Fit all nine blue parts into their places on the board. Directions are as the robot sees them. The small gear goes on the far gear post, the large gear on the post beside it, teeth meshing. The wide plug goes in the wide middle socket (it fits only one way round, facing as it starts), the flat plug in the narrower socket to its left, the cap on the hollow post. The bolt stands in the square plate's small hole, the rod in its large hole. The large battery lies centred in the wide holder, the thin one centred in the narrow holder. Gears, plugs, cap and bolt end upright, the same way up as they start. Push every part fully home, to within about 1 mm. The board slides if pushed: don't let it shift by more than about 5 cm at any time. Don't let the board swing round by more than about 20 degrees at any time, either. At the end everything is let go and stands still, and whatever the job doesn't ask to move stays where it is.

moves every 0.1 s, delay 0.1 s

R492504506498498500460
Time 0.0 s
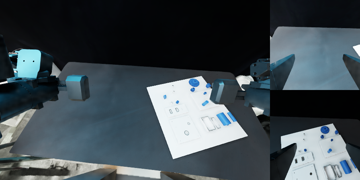C557 R573569299506564576600498494086 L447567303505564577600499494086

R485509512496496500460
R471517523492492500460
R460523531489489500475
R453532537487487499500
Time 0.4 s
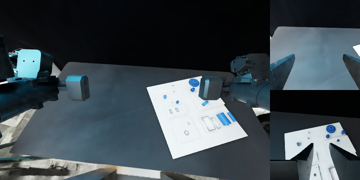C557 R564575305500570571600498502027 L447567303505564577600499494086

R451537539487487499500
R455540536488488499500
R459543532489489500500
R474544522493493500500
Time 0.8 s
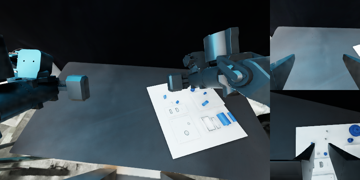C557 R546590320490582556598499519023 L447567303505564577600499494086

R485545512496496500500
R494542505
R499540502
R500535501
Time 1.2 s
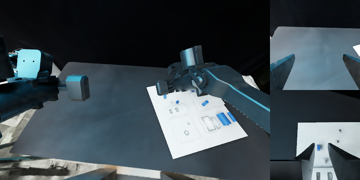C557 R541608324487585551597500524023 L447567303505564577600499494086

R499531501
R499520501
R500513501
R500505500
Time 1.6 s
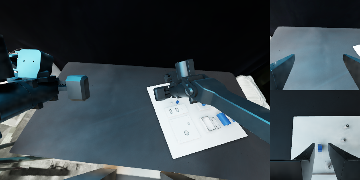C557 R541619324487585551597500524023 L447567303505564577600499494086

R500502500
hold
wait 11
R500503500
R500507499500499499500
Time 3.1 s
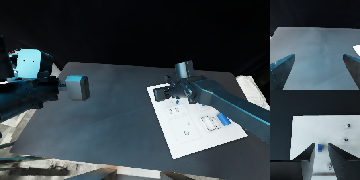C557 R541620324487585551597500524023 L447567303505564577600499494086

R500512499
R501516499
R500518500
R500519500
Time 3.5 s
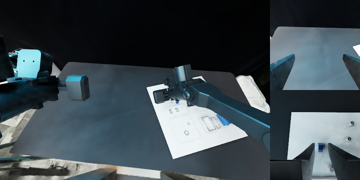C557 R541625324487585551597499525023 L447567303505564577600499494086

R499515500
R500511499
R500505500
hold
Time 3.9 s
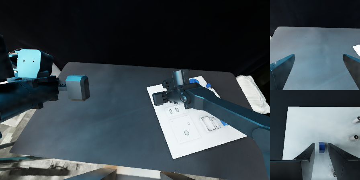C557 R541630324487585551597499525023 L447567303505564577600499494086

hold
hold
hold
R500500500500499500477
R500500500500499500477
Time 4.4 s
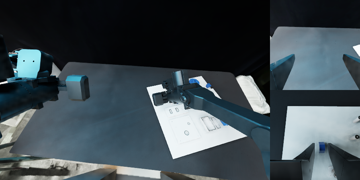C557 R541630324487585551597499525016 L447567303505564577600499494086

R500500500500500500490
R499500500500500500494
R500500499500500500494
R500500500500500500494
R500492499
R501485498
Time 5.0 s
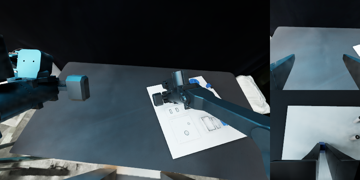C557 R541630324487585551597499526006 L447567303505564577600499494086

R504481482
R507483466
R510497454
R510508450500501500494
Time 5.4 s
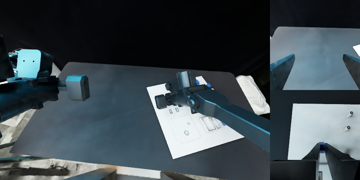C557 R543623315487585551597499526006 L447567303505564577600499494086

R508512463
R504509479
R501503492
R500501497
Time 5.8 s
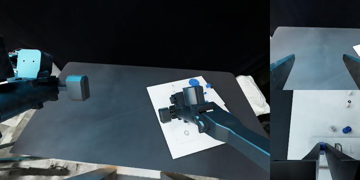C557 R545626302487585551597500525006 L447567303505564577600499494086

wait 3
R501502500
R501503500
R502504499
R501504499
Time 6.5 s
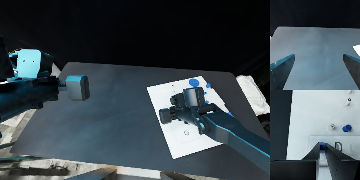C557 R545627302487585551597500525006 L447567303505564577600499494086

R500503499
R499503499
R500501500
R503502501
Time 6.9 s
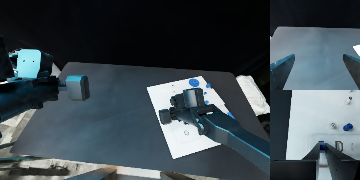C557 R545628301487585551597500525006 L447567303505564577600499494086

R501502501
R498501500
R499501500
R502501501
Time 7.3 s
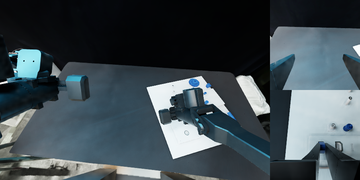C557 R545628302487585551597499525006 L447567303505564577600499494086

R501503500
R500505499
R499505499
R500505500
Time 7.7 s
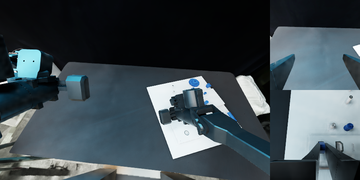C557 R546629302487585552597500525006 L447567303505564577600499494086

R500505500
R500505499
R500503500
hold
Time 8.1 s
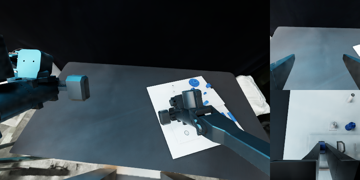C557 R545630302487585552597499525006 L447567303505564577600499494086

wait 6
R500499499500500500522
R500499500500500500522
R500500499499500500519
R500498501
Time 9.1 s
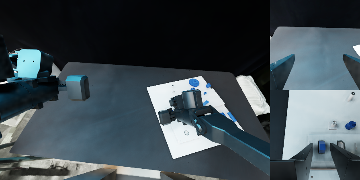C557 R546631302487585551597499525029 L447567303505564577600499494086

R500490501
R499483501
R502480503
R505479506501501500500
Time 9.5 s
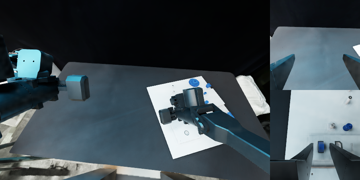C557 R546627302487585551597499525028 L447567303505564577600499494086

R518489521501504500500
R529500534500507500500
R530504535500508500500
R524504529500506500500
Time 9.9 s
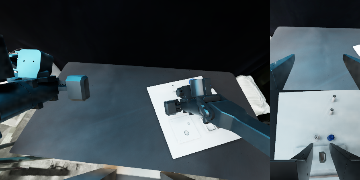C557 R554624311491585552598499518028 L447567303505564577600499494086

R513502516
R504500505
hold
hold
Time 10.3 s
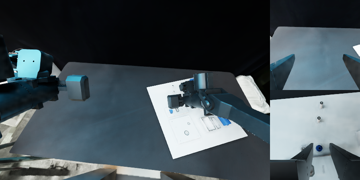C557 R558626316493585552599499514028 L447567303505564577600499494086

hold
hold
R500503500
R500506500
R500512499
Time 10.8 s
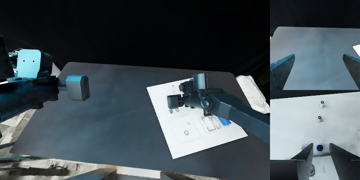C557 R558626316493585552599499514028 L447567303505564577600499494086

R500515499
R500513499
R500510500
R500505501
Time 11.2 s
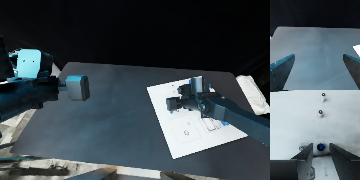C557 R558631316493585552599499514028 L447567303505564577600499494086

hold
hold
hold
hold
R500500500500500500478
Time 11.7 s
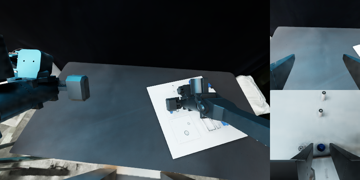C557 R558632316493585552599499514028 L447567303505564577600499494086

R500500500501500500478
R500500500500500500491
hold
hold
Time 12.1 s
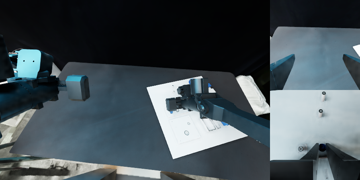C557 R558632316493585552599499514010 L447567303505564577600499494086

hold
R499493499500500500504
R499486499
R492480499500499500500
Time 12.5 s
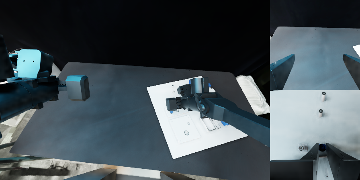C557 R558631316493585552599500515010 L447567303505564577600499494086

R484478498501497500500
R480489496500497500500
R479501496500497500500
R487505497
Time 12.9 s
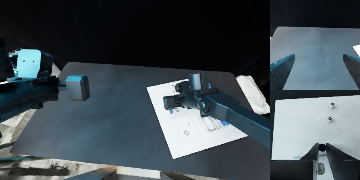C557 R551625315491585552598500518010 L447567303505564577600499494086

R495506499
R500503500
hold
hold
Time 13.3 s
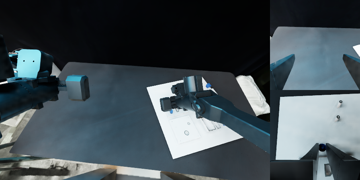C557 R549626314490585552598500520010 L447567303505564577600499494086

hold
R501502500
R501503500
R501504500
R500505500
R501504500
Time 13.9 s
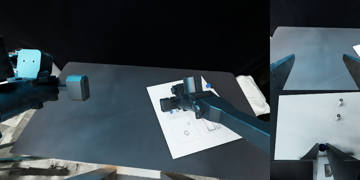C557 R549628314490585552598500519010 L447567303505564577600499494086

R500503500
R500504499
R500505500
R500503500
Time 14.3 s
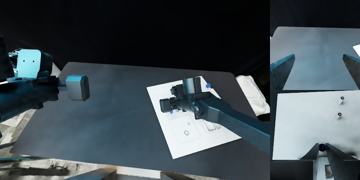C557 R549629314490585552598500519010 L447567303505564577600499494086

hold
hold
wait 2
R501500499500500500521
R499499499500500500521
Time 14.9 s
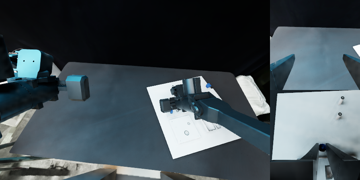C557 R549629314490585552598500519013 L447567303505564577600499494086

R500499499499500500513
R500498501
R500491501
R501484501
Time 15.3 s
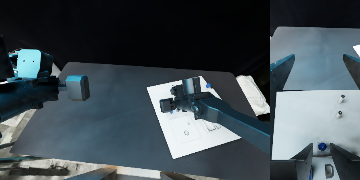C557 R549629314490586551598499519029 L447567303505564577600499494086

R510474507501501500500
R519469513502503500500
R533475521502505500500
R541484526502506500500
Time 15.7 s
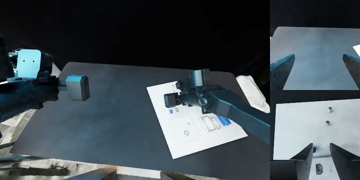C557 R555621318492585552599500516029 L447567303505564577600499494086

R548497530502506500500
R552505532502507500500
R548511531502507500500
R544513529502506500500
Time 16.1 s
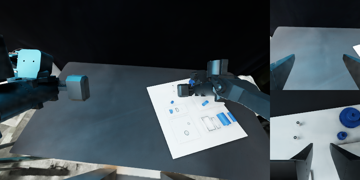C557 R574621329497584554600500507029 L447567303505564577600499494086

R531511522502504500500
R522507515502503500500
R510502508
R503498504
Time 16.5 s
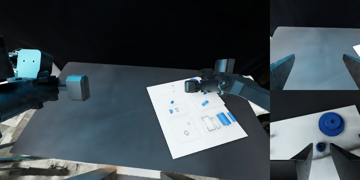C557 R585626337500583555600500501029 L447567303505564577600499494086

R500498501
R500498501
R500497501
R500497501
R500498501
hold
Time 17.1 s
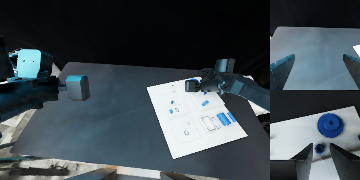C557 R586626337500583556600500501029 L447567303505564577600499494086

hold
R500495494
R500491488
R500489479
R500489474
R500493478
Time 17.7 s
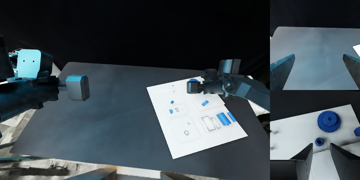C557 R586622332500583556600500501029 L447567303505564577600499494086

R501497483
R500501490
R500501497
hold
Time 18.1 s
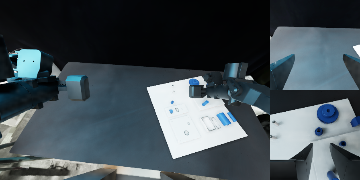C557 R586620326500583556600500501029 L447567303505564577600499494086

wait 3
R500505508
R500509516
R499516525
R499521529
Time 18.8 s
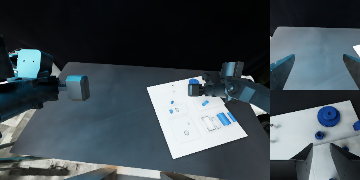C557 R586623330499583556600500501029 L447567303505564577600499494086

R499519520
R499515509
R500507502
R500502500
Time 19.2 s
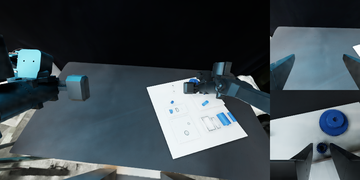C557 R585630337499583556600500502029 L447567303505564577600499494086

hold
hold
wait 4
R500500500499500500478
R500500501500500500478
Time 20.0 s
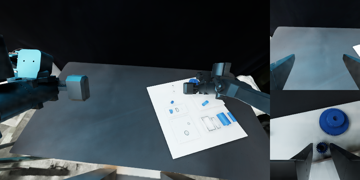C557 R585630337499583556600500502023 L447567303505564577600499494086

R501500500500500500491
hold
hold
hold
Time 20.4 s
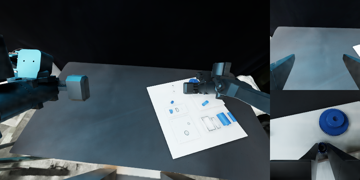C557 R585630337499583556600500501012 L447567303505564577600499494086

R500493500500500500504
R499486500
R488479502500498500500
R477474504500497500500
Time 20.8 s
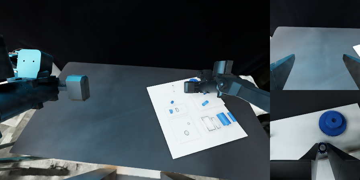C557 R585627337499583555600500502012 L447567303505564577600499494086

R462482507500495500500
R453491509501494500500
R450502509501494500500
R451508509500494500500
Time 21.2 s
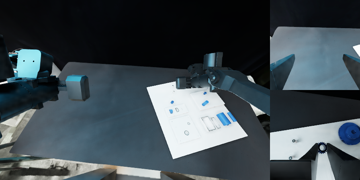C557 R569621340495583556600500509012 L447567303505564577600499494086

R463509508500495500500
R474507505500497500500
R489503503
R496500501
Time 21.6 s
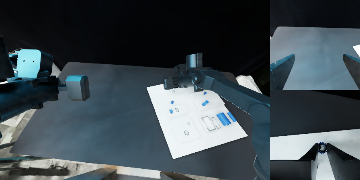C557 R556624342492583555599500515012 L447567303505564577600499494086

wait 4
R501501500
R500503500
R500505500
R500506500
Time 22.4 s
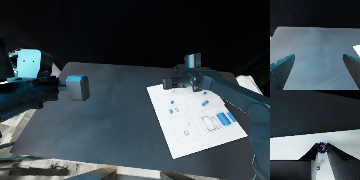C557 R555624342492583555599500515012 L447567303505564577600499494086

R500504500
R500503500
R500505500
R500503500
